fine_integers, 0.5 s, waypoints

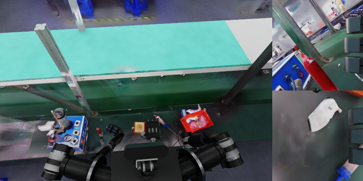R 307 -93 46, -1 -10 -100, -73 68 -6, 59, tips -112 -59 135, -120 -125 136, -96 -145 137, -71 -163 129. L 293 270 89, 63 78 -1, 78 -63 0, 56, tips -111 61 134, -117 124 136, -93 143 134, -69 162 127. Camera -154 39 1380, 55 -3 -84, -8 -100 -1
30677,-9270,4591,12250,-28388,1359,5860,-11227,-5929,13482,-11980,-12541,13644,-9554,-14513,13672,-7070,-16270,12900,29282,27049,8895,-17006,-8165,-16799,5557,-11089,6091,13415,-11745,12405,13587,-9300,14309,13443,-6917,16177,12716

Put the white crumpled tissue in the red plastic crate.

30125,-9997,4172,12141,-28461,810,5741,-11226,-5934,13479,-11957,-12513,13642,-9500,-14444,13670,-7036,-16223,12898,29286,27046,8882,-17008,-8160,-16801,5433,-11079,6097,13411,-11738,12401,13612,-9293,14298,13430,-6911,16167,12704
